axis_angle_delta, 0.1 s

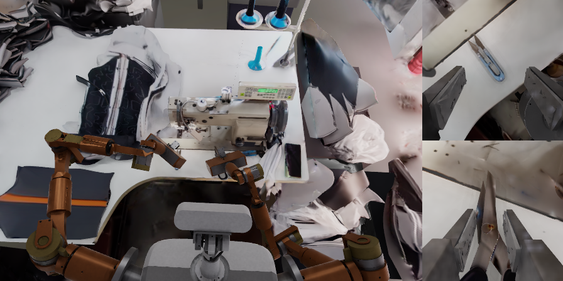R 477 -27 38, 60 25 -76, 38 -93 0, 21. L 435 166 121, 26 -19 -95, -61 -79 0, 46. Camera -5 9 1235, 42 0 -91, 5 -100 2

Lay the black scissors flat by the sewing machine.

right position: 0.3 0.6 0.4; rotation: 0.00 -0.02 -1.00 8.9; gripper: 0.1
left position: -0.3 0.2 -0.5; rotation: 0.25 0.90 -0.35 0.2; gripper: 4.6
